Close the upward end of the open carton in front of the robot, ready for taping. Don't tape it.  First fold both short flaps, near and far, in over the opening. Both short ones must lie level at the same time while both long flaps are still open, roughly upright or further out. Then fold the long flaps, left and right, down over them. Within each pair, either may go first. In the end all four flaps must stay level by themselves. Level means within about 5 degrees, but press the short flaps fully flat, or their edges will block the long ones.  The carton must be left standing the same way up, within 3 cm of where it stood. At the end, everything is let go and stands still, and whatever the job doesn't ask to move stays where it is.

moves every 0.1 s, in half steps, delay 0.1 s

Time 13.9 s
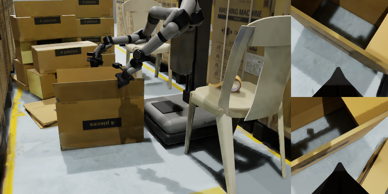C520 R406633748481580443404497528000e497577808 L459632661455582537569506572000e545532638

R504498495
R502498496
hold
hold
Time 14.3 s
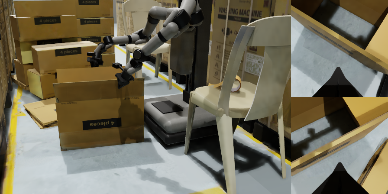C520 R406633748482580442404498527000e497577808 L459632661455582537569506572000e545532638

hold
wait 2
R504498486 L495498513
R505496474 L491494527
R511490444498500504500 L481488555501502503500
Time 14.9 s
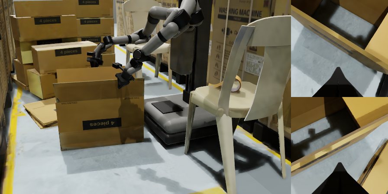C520 R407633747483579442403498526000e497577807 L459632662456582537569505572000e544532638

R514482426 L475482576500504504500
R517488414 L474488589500506504500
R514494415498500504500 L473492591500506504500
R516510416498500506500 L474510587500504504500
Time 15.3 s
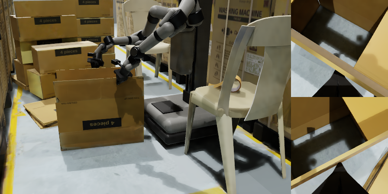C520 R410631732482579441403497525000e496579803 L456630676456581538571506570000e540532640

R515520417498502506500 L475522589500504504500
R517538425 L478540584501504503500
R513550434500502504500 L482554575501504503500
R508564449 L484566558500504504500
